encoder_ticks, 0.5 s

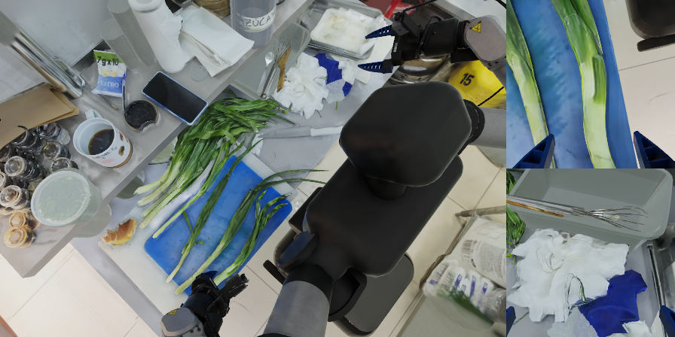R joints 61 -49 -70 -130 57 -58 44, 245 -410 239, 75 32 -59, 40 -91 2, 102. L joints -20 143 -74 -126 -14 -37 69, 131 405 109, 7 -33 -94, -97 19 -14, 55. Camera 126 262 1019, 17 -19 -97, -75 -66 0
2737,1492,1249,571,2692,1388,2547,102,1826,3674,1208,617,1893,1627,2834,55

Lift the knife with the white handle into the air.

2736,1459,1252,573,2697,1384,2515,102,1825,3677,1208,618,1894,1624,2834,56
